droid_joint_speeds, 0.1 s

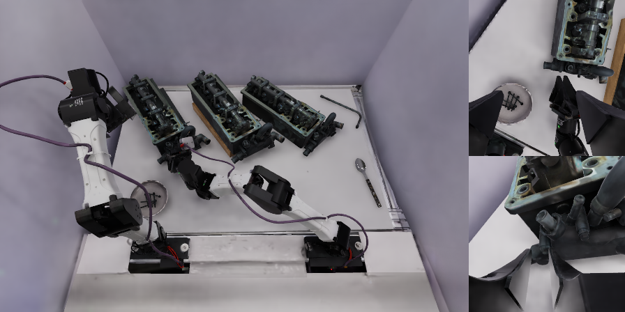R joints 67 149 105 40 34 23, 344 292 78, 84 54 -8, 48 -80 -37, 22. L joints 17 85 106 -73 -5 -25, 318 404 311, 55 26 -80, 63 -75 19, 86. Camera -169 40 963, 49 0 -87, -1 -100 -1

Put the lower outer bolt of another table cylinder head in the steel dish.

[-0.01, 0.05, 0.09, -0.05, 0.01, -0.01, 0.75, 0.00, 0.00, 0.00, 0.00, 0.00, 0.00, 0.01]
